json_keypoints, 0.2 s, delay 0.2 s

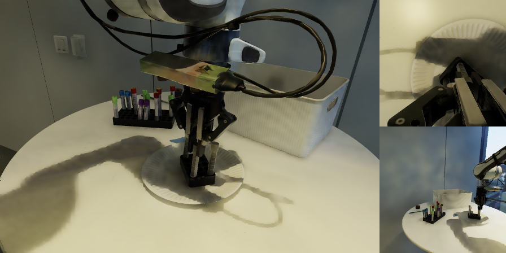R 346 -206 93, -5 6 -100, 23 97 5, 16. Camera -57 -355 346, 83 34 -44, 39 -92 3
{"arm": {"points": [352.5, -213.9, 212.9, 342.1, -223.9, 92.4, 350.4, -189.0, 94.1]}}

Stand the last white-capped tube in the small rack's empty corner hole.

{"arm": {"points": [352.2, -212.4, 206.9, 343.7, -214.5, 86.8, 348.3, -194.9, 87.8]}}
